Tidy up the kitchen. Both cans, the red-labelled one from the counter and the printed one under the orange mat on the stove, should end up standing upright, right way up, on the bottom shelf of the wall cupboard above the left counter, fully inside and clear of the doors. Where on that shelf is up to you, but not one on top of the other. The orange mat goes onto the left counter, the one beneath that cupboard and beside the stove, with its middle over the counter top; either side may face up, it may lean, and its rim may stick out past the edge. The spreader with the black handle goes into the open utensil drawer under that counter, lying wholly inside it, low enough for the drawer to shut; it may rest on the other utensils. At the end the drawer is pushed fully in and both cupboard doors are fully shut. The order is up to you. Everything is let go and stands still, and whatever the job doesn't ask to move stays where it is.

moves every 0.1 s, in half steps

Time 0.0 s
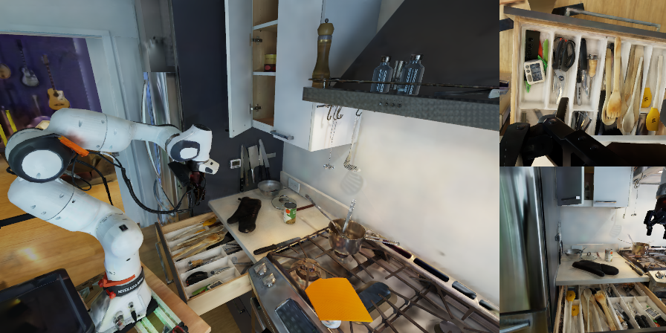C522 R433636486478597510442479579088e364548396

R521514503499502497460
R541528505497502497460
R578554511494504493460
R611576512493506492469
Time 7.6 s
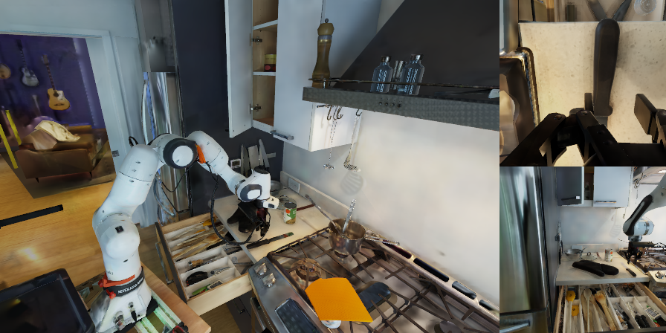C522 R511698510499600500453499588046e429566456

R488500492499506497500
R490498493499506497500
R490498493
R494496495
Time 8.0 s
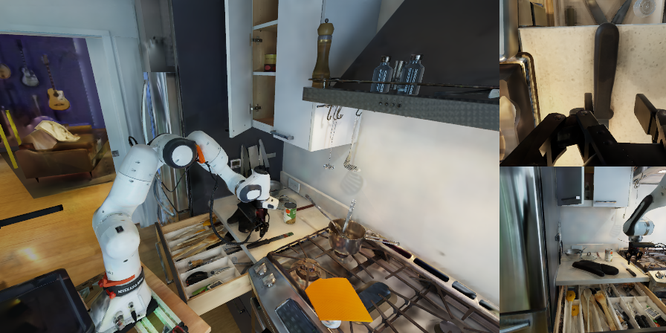C522 R509699509498600500454499589046e428566456

R495496498
R501498498
hold
R505502498
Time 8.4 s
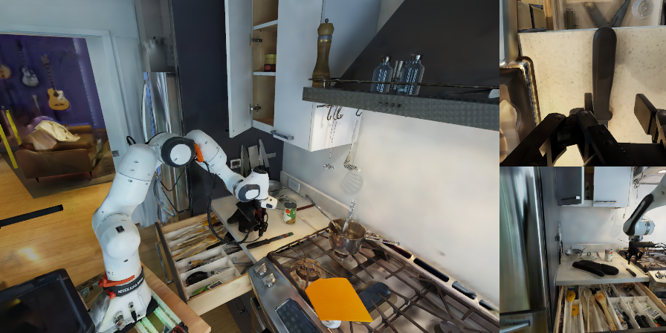C522 R509698509499600500456500590046e427565456

R505502498
R504502500
R504502500
hold
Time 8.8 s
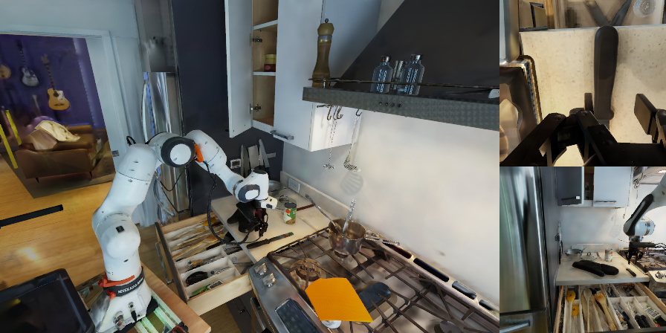C522 R509698509500600500456500590046e427565456

hold
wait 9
R508522506
R514542508
R516560509
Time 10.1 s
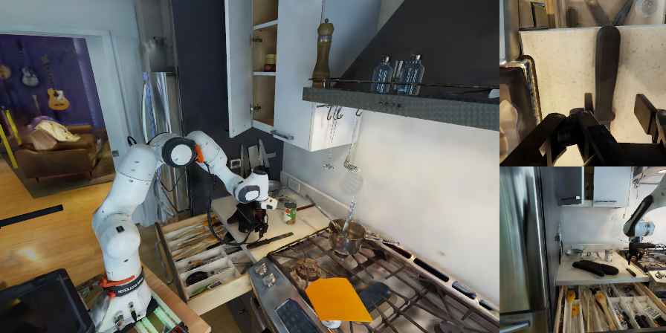C522 R509700509500600499455501589046e428566457

R516570509
R513574510
R509572510
R508562512
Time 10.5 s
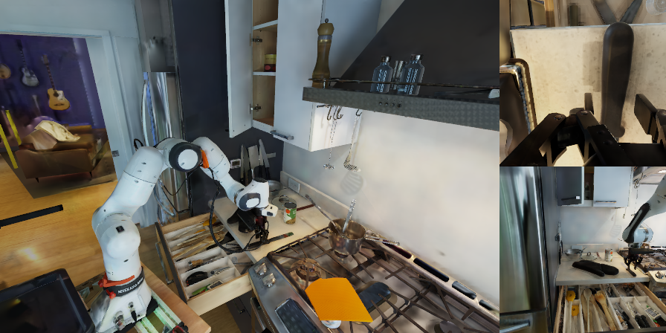C522 R510710508501600498455502589046e432571460

R505552513
R505532513
R505516513
R503506512505500502460
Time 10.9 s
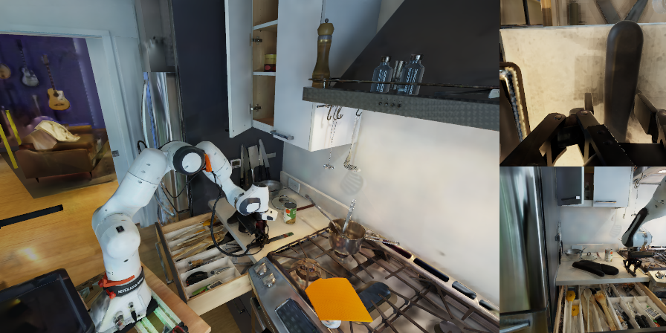C522 R511716509501600498455503589046e434575462

R503500512505500502460
R500500509505500502460
R501502503503500503467
R500504500501498503473
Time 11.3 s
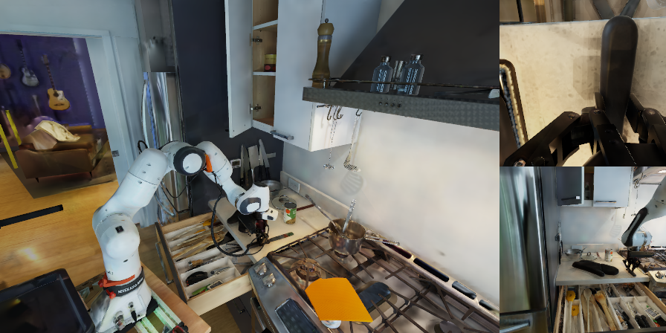C522 R511715510501600500456500590027e434575462

R501504498499496502473
R498504499499496502473
R496504498
R496502498
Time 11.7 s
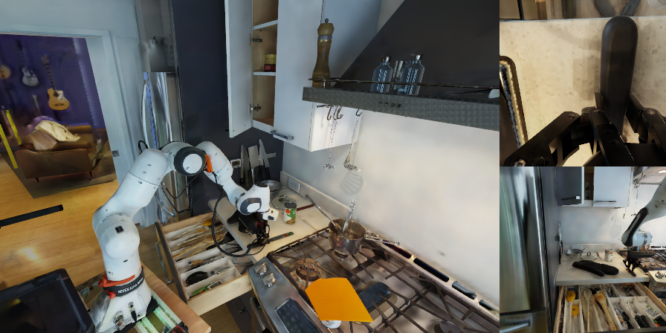C522 R511715510501600500455500589027e434575461

R496502498
R496502498
R496502498
R496502498
R496502498
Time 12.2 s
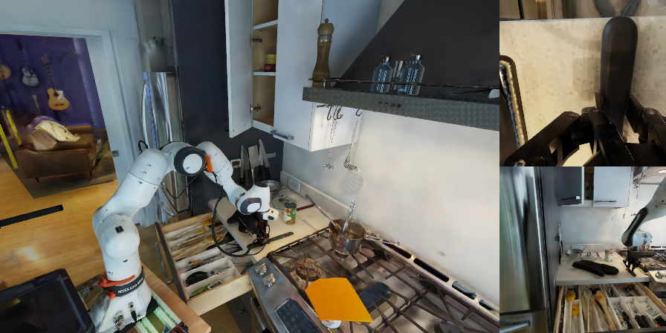C522 R511715510500600500454500589027e434575461

R496502498
R496502498
R496502498
R496502498
R496502498
R496502498
R496502498
R496502498
R496480498
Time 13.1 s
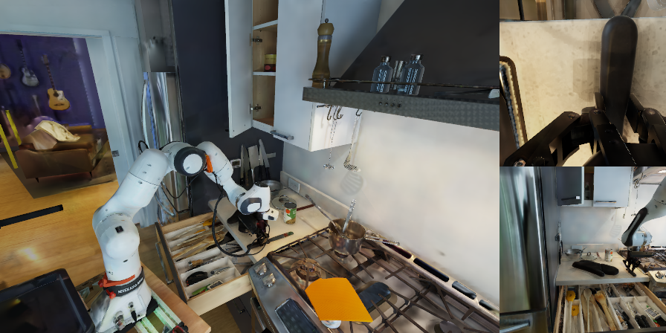C522 R511715510500600500454500589027e435575462

R498456499
R493420497
R491384496
R465376489
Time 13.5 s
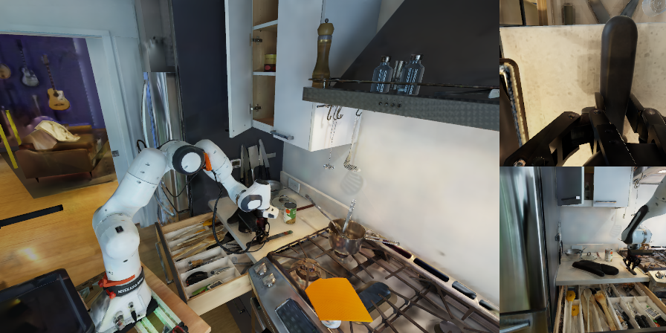C522 R510710510497600499454500589027e433572460

R437382479
R392414458
R358444445501498494490
R338464436499500493490
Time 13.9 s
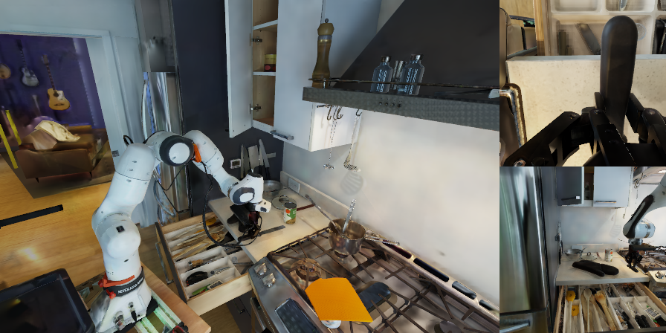C522 R496702507495600499452499588027e424562455

R334474435500500489490
R334474435503500488490
R336472436504500486490
R340468437506502487490
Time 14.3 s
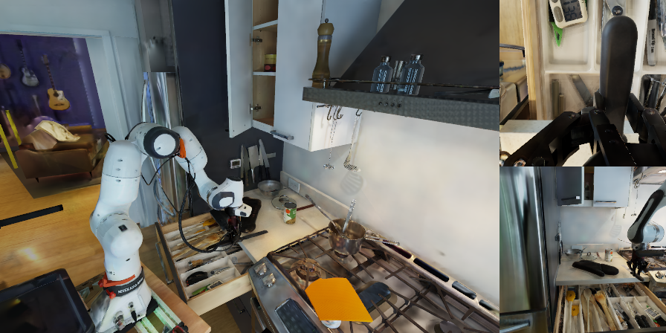C522 R475704500494600497451500587027e415555451

R341468440506502487490
R341468444508502488490
R342470447508500488490
R357490453510500487490
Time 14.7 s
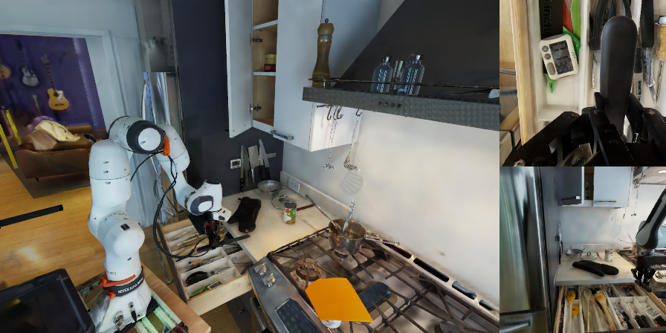C522 R448705491495600495449501586027e404548443

R372510458510502487490
R412546472510502487490
R446574484509504489490
R478584499509504491490
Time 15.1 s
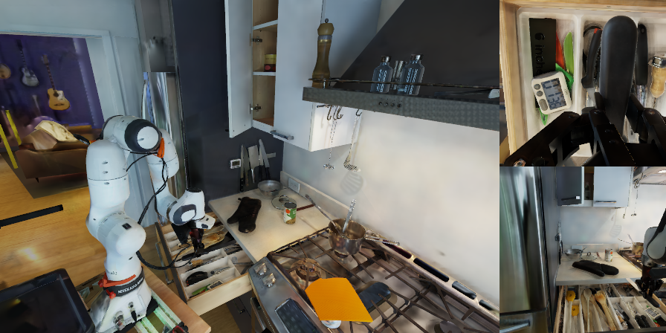C522 R433711485497600497448501586027e401548443

R499588508508504493490
R509574515507506494490
R515556520507506494490
R520528524507506494490
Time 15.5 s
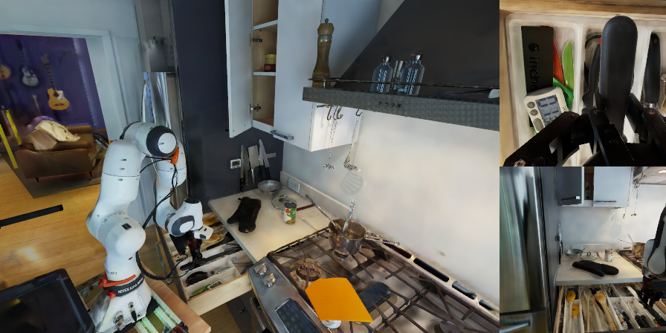C522 R430725483497600496448502585027e410556456

R521508527510506493490
R519492526510506493490
R518484523510506493490
R517482521510506493490
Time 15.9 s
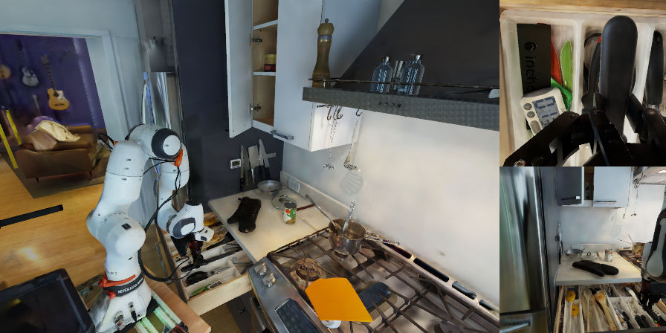C522 R431727484497600496448502585027e412558459

R515482520510506493490
R512484516507504494490
R507486510506504496490
R502488505
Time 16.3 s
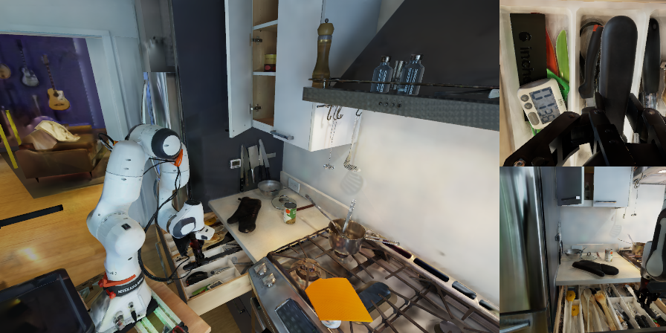C522 R433726486500600499450500587027e412558459

R499490502
R497492497
R496496494
R496498494
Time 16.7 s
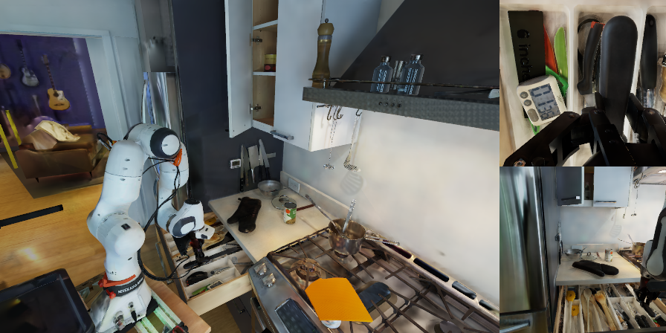C522 R433725486500600500451500587027e412557458

R496500494
hold
hold
hold
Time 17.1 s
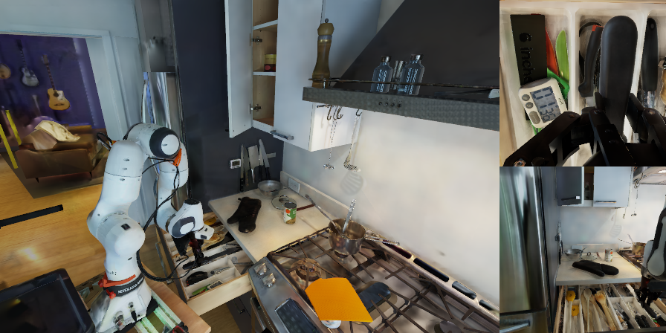C522 R433725486500600500451500587027e412557458

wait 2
R501522503
R501544503
R500570500
R500594500
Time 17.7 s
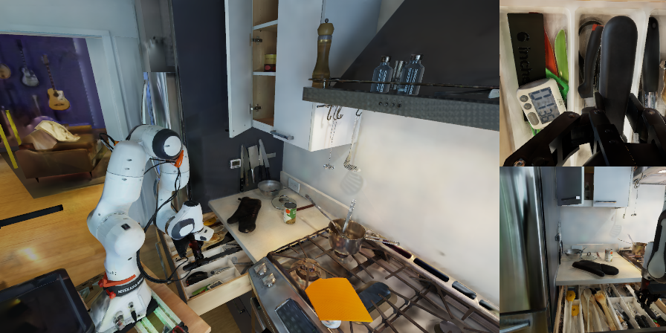C522 R433727485501600501450499587027e414560460

R501600503
R505600504
R506588507
R506576507
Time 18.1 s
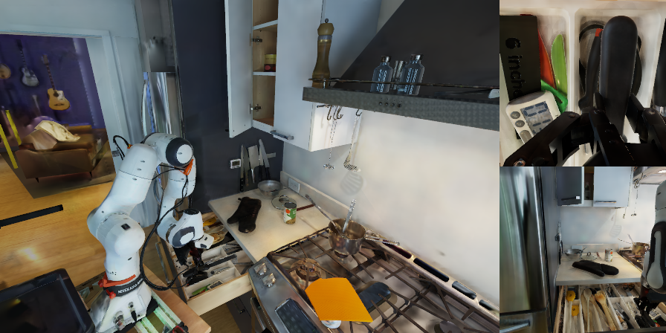C522 R432738485500600501450500587027e420569468

R506554507
R506538505
R505526504497498501519
R505520502498498499519
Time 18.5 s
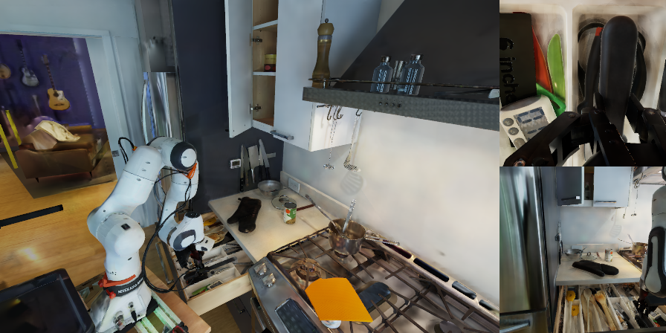C522 R432741486500600501451500587027e422573471

R504518502498498499519
R503518499497498501511
R503518499
R503516499
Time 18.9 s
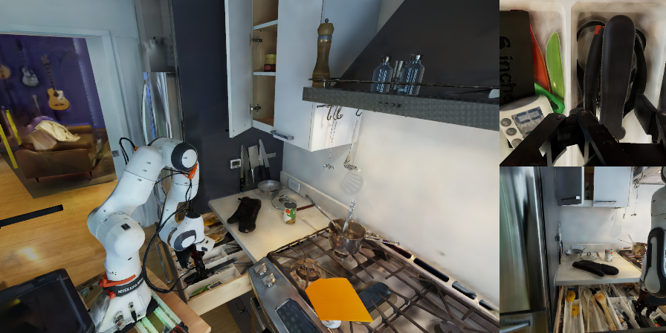C522 R433742486500600500451500587046e423574471

R503510499
R501506498
R502500496
R502496496
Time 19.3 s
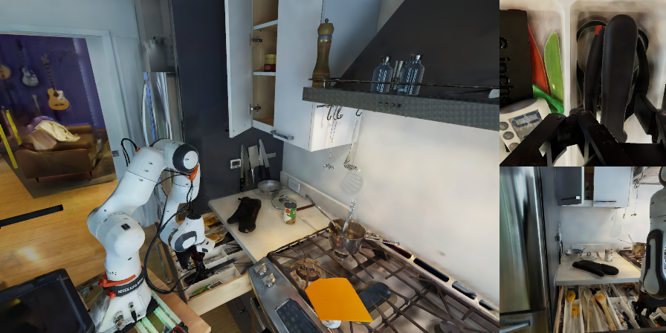C522 R433744486500600500450500587046e424576472

R502496496
R501496498
R500496500
R498496499
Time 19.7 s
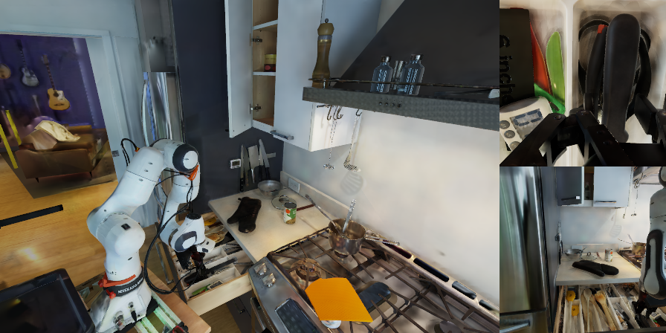C522 R433744486500600500450500586046e423576472

R498496499
R500496500
R501496498
R501496498
R500496500
R498496499
R498496499
R498496499
R497498497
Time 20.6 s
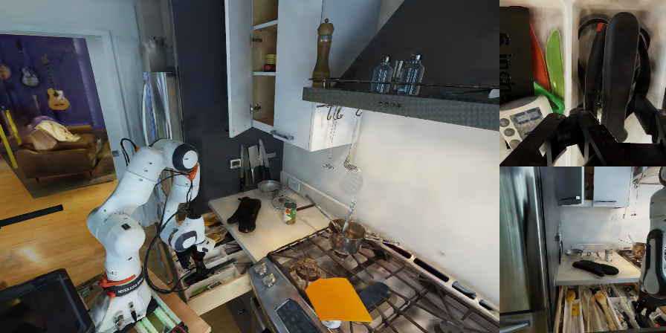C522 R433744486500600500450500586046e423575472

R497498497
R497498497
hold
hold
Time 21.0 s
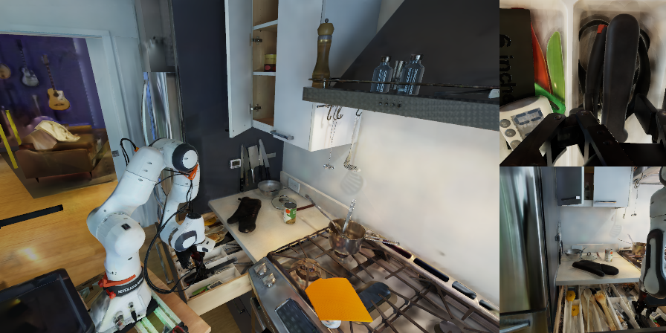C522 R433743486500600499450500586046e423575472

hold
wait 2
R500476500
R500452500
R499430502
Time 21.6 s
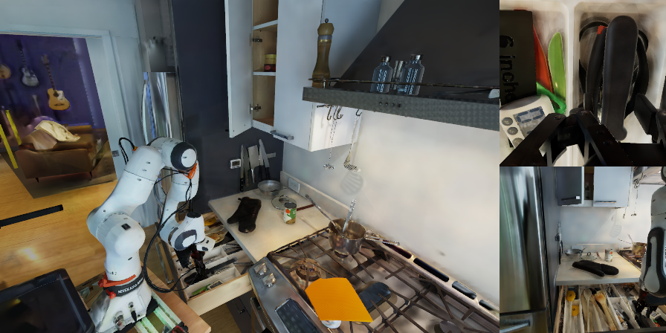C522 R433741486500600499450500586046e422572470

R499416502
R497420503501496498500
R489428504501490498500
R475422511501476498500
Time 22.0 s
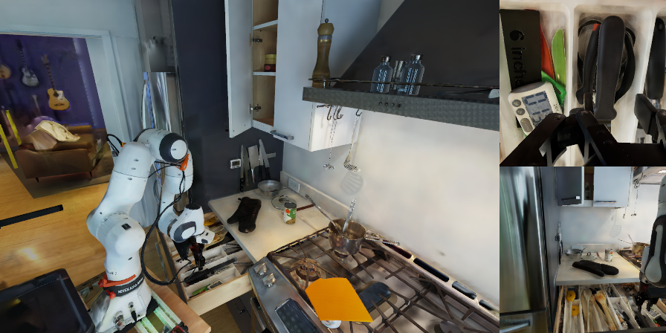C522 R432731487500600499447500585046e415562463

R463416519501462498500
R427420540501446498460
R396426556503432499460
R363446572503424499460
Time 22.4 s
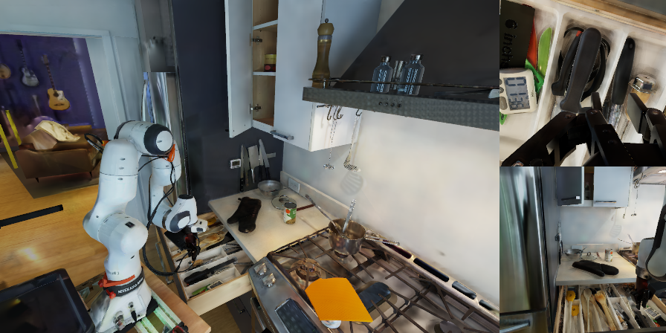C522 R421721492500600499426500568027e403554457

R343464581503418499468
R333480585503416499478
R332488587501416498488
R335496586500416500500
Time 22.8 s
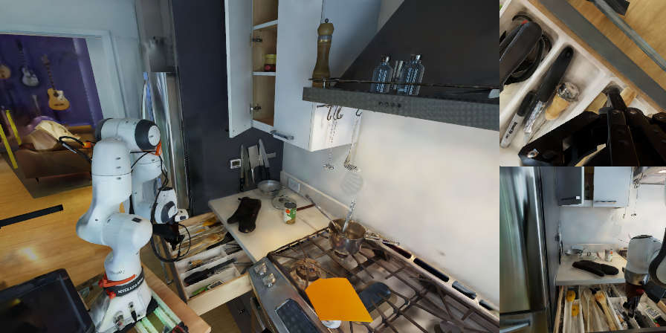C522 R395717503500600499405500531000e391551456

R338500588500418500500
R340508573500420500500
R342518559500424500500
R357544537500430500500
